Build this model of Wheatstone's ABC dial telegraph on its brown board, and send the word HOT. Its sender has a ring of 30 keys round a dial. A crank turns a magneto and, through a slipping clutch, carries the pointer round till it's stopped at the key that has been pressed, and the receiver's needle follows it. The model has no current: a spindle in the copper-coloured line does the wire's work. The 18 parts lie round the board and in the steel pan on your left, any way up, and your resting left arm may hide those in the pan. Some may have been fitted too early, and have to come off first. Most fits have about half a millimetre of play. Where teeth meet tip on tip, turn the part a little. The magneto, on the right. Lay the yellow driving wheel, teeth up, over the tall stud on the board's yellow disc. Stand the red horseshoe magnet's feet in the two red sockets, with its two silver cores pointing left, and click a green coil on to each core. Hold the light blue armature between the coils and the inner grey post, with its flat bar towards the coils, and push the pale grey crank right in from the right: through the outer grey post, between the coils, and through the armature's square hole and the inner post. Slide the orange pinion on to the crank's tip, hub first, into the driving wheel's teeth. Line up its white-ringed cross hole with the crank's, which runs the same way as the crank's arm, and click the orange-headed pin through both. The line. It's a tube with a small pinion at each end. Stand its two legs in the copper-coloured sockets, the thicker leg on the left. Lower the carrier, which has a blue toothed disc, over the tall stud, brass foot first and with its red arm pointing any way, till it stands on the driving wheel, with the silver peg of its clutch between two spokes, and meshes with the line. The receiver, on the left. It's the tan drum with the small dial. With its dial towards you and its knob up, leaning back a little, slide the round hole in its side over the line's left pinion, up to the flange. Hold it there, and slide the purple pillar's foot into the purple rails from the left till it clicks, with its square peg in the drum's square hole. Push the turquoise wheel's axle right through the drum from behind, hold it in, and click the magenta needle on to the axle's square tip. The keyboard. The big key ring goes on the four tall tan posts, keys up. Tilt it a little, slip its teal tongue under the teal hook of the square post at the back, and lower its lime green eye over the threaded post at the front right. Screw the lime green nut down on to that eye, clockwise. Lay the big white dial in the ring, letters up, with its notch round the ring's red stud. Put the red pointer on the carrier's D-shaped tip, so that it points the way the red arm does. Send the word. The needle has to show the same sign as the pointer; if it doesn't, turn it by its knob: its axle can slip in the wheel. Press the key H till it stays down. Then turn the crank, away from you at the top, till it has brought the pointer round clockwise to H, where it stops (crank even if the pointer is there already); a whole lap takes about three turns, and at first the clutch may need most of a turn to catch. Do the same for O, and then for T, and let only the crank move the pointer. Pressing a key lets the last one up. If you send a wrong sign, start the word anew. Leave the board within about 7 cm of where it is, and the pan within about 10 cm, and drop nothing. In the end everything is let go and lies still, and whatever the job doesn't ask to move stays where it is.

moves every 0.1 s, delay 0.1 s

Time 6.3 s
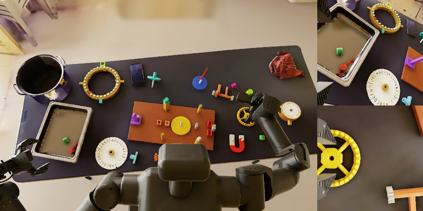C567 R622836376500600501541500591057e625753291 L358780312526581553542540418108e394739220

R499501499
hold
hold
hold
R499501500500500500460
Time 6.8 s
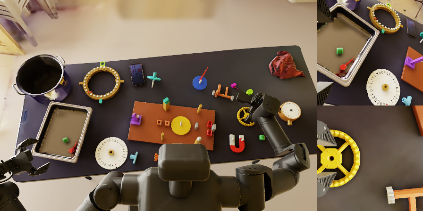C567 R622836376500600501541500591053e625753291 L358780312526581553542540418108e394739220

R499501500500500500460
R499501500500500500460
R500500500500500500460
R500500500500500500460
